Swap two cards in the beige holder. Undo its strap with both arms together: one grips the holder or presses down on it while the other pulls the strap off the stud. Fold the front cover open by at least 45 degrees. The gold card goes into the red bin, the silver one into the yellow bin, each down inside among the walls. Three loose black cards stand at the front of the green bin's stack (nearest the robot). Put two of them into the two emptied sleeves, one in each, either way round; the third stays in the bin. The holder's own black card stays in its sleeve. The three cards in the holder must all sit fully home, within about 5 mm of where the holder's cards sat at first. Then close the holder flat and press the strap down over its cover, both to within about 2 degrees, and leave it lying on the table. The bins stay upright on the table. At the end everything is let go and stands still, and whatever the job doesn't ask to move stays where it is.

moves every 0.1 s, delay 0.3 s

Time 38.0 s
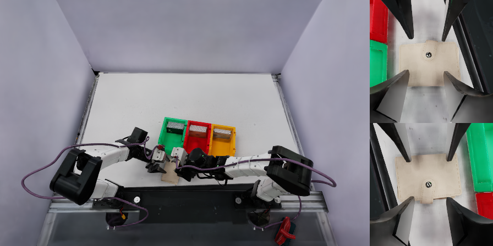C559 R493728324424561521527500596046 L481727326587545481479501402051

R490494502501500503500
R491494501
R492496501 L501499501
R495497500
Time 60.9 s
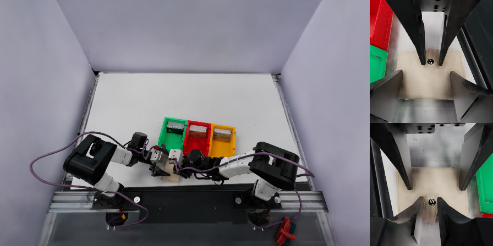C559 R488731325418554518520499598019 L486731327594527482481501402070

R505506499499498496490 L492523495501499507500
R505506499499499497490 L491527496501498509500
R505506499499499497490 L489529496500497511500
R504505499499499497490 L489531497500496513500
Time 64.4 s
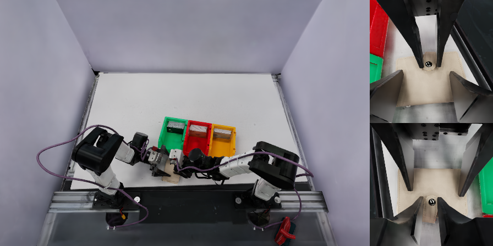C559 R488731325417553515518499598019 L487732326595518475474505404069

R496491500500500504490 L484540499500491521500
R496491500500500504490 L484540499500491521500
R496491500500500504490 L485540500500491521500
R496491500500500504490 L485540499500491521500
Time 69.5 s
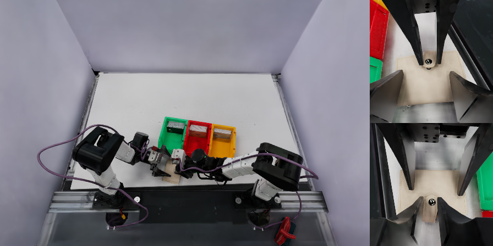C559 R489729324415550516518499598019 L488731325595517474473505404069

R482460504503500514490 L483542500501490522500
R482460504503500514490 L483542500501490522500
R482461505503500514490 L483542500501490522500
R482461504503499514490 L483542500501490522500
R482461505503499514490 L483542500501490522500
R482461504503499514490 L483542501501490522500
R482462505503499514490 L483542501501490522500
R482464505504499513490 L483542501501490523500
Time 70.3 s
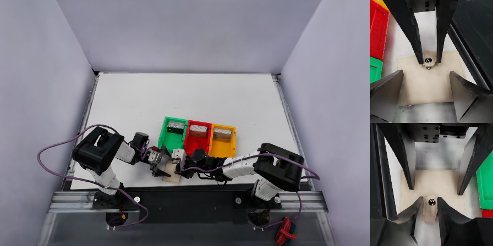C559 R489729324415550516518500598019 L488731325595517474472505404069

R481467505504499513490 L483543501501490523500
R481469505504499512490 L483543501501489523500
R481471505505499512490 L482543501501489523500
R481471506505499512490 L482543501501489523500
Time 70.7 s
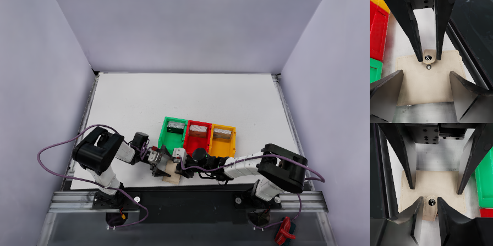C559 R489727324415550516519501598019 L488731325595516473472505404069

R482472507505500512490 L482544501501489523500
R482472507505500512490 L483544501501490523500
R485475507505500510490 L483543501501490523500
R488478506505500509490 L483544501501490523500
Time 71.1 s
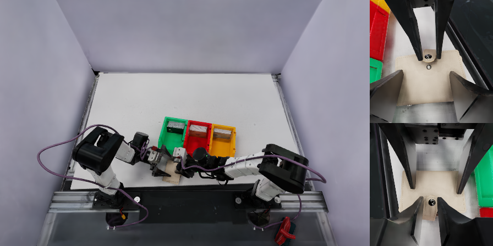C559 R490727324415550515519502598019 L488731325595516473472504404069

R491481505504500508490 L482544501501489523500
R494485505504500507490 L483544501501489523500
R497489504504500506490 L483544501501490524500
R500493503504500504490 L483545501502490524500
R503496502504500503490 L483545501502490524500
R506499501503500502490 L483545501502490524500
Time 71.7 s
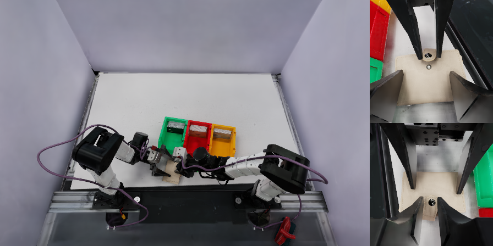C559 R489726324414549515519502598019 L487730325595515473472504404069

R508503500503500501490 L483545501502490524500
R511507500503500499490 L483545501502490524500
R513511499503501498490 L483545501502490524500
R516513499502501496490 L483545501502490524500
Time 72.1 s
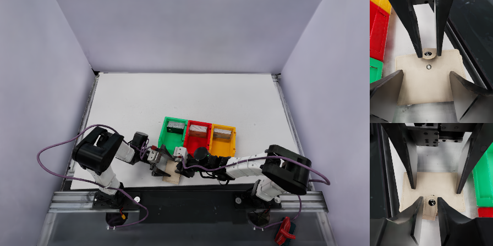C559 R490725324413548515518502598019 L487730325595515473472504404069

R519515498502501494490 L483545501502490524500
R522516498501501492490 L483545501502490524500
R525518497501501490490 L483545501502490524500
R527521497500501489490 L483546502502489524500
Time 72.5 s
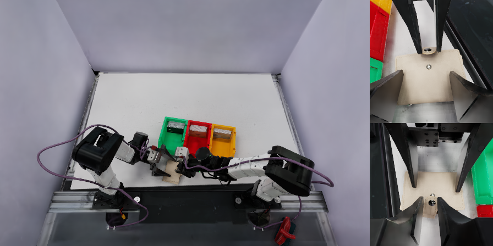C559 R491723323413546515518502598019 L487730325595515473472504404069

R529526497500501487490 L483546502502489524500
R530530497500501486490 L483546502502489525500
R528532498500501486490 L483547502502489525500
R528535498500501486490 L483547502502489525500
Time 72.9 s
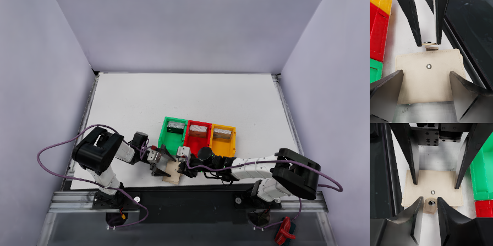C559 R493721323413547515518502598019 L487730325595514473472504404069

R529538498499501485490 L483547502502489525500
R530539498499501485490 L483547502502489525500
R531541498499502484490 L483547502502489525500
R532544497499502484490 L483547502502489525500
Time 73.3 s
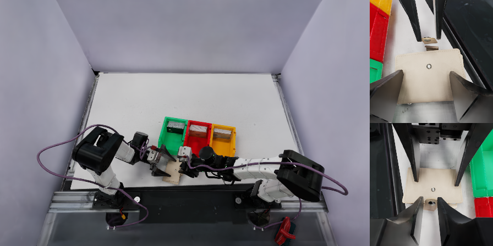C559 R494721322413547515517502598019 L487730325595514473472504404069

R533546497499502483490 L483547502502489525500
R533546497499502483490 L483547502502489525500
R532544497499502483490 L482546502502489525500
R531544498499503483490 L482546502502489524500
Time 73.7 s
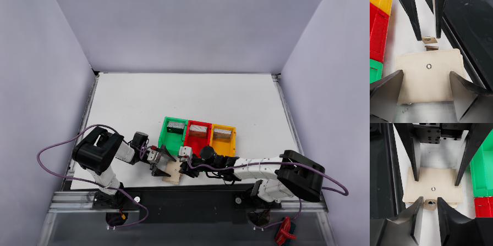C559 R494721322413547514517502599019 L488730325595515472472504404069

R531543498499503483490 L482546502502489524500
R531543498499503483490 L482546502502489524500
R531544498499503483490 L483546502502489524500
R529541498499503484490 L483545502502489524500
R528539498499503484490 L483544502502489524500
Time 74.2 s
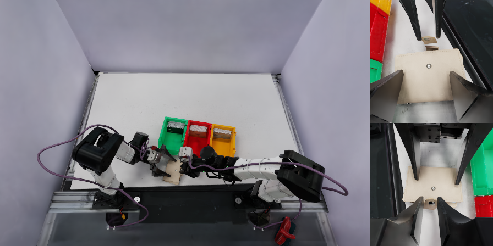C559 R495722322413547514516502599019 L488730325595515473472504404069

R528539499499503485490 L483544502502489524500
R526536498498503485490 L482543502502489523500
R524534498498503486490 L482542502502490523500
R523533499498503486490 L482542501502490522500
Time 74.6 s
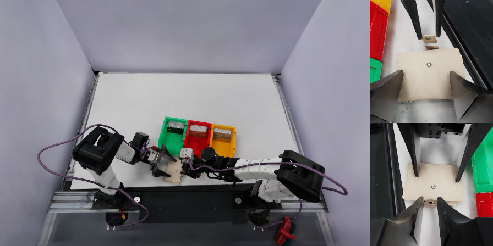C559 R496723322414548514516501599019 L488731325595517473472504404069

R523533499498503486490 L483542501501490522500
R522531499498503487490 L483541501501490522500
R521530499497503487490 L483541501501490522500
R521530499497503487490 L483541501501490522500
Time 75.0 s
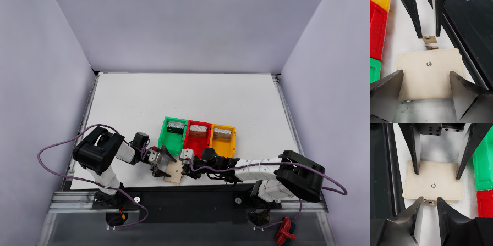C559 R497724322414549513516500599019 L488731325595517473472504404069

R521529499497503487490 L483541501501490522500
R520529499497503487490 L483541501501490522500
R520528499497503488490 L483540501501490522500
R519528499497503488490 L483540501501490522500
R519527499497503488490 L483540501501490522500
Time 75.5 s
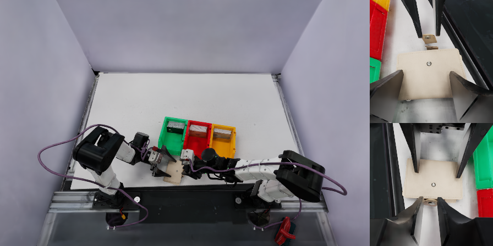C559 R497724322414549513515499599019 L488731325595517473472504404069

R518527499497504488490 L483540501501490521500
R518527499497504488490 L483540501501490521500
R516523499497504488507 L483540501501490521500
R514519500497504488500 L483540501501490521500
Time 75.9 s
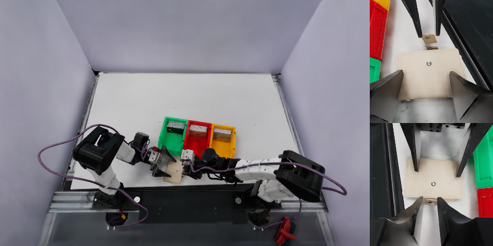C559 R498725321414550513515499599019 L488732325595518473472504404069

R511515500497504488500 L483540501501490521500
R508511500497504488500 L483540501501490521500
R506508500497504489500 L483540501501490521500
R504504501498504490500 L483540501501490521500
R505504502499504492500 L483540501501490521500
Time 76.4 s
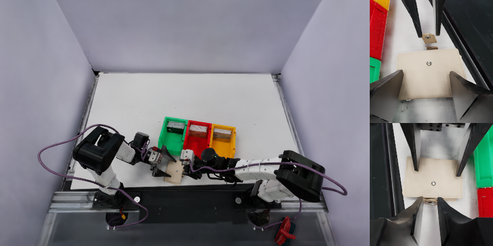C559 R498725322415552513515500599019 L488732325595518473472504404069

R505504502499504493500 L483540501501490521500
R504504502499504494500 L483540501501490521500
R504504502500504495500 L483540501501490521500
R504504503500504495500 L483540501501490521500
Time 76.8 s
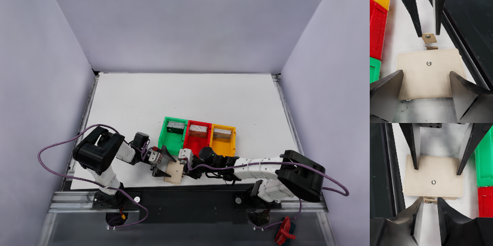C559 R498725321417555513515501599019 L488732325595518473472504404069

R503504503500504495500 L483540501501490521500
R503504503500504496500 L483540501501490521500
R506506502500503496500 L483540501501490521500
R509508501500503498500 L483540501501490521500
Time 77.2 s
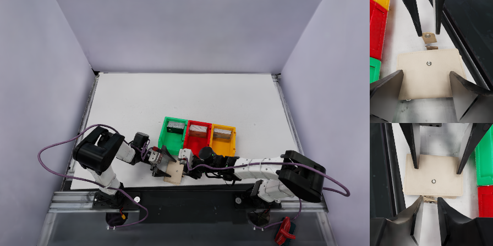C559 R498725321418556513516500599019 L488732325595518473472504404069

R511510501 L483540501501490521500
R513512499 L483540501501490521500
R515515498 L483540501501490521500
R516517498 L483540501501490521500
